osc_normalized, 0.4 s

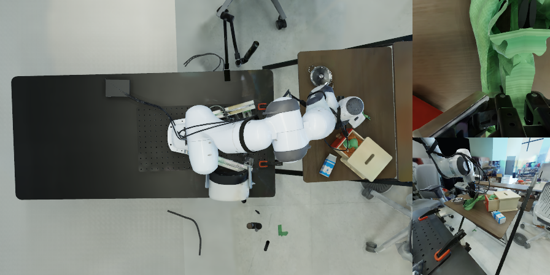R 630 131 39, 11 -2 -99, 1 100 -2, 12. Camera 12 55 1991, 0 -3 -100, 100 2 0

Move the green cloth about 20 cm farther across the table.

[0.208, 0.022, -0.048, 0.004, 0.021, 0.029, 1.00]
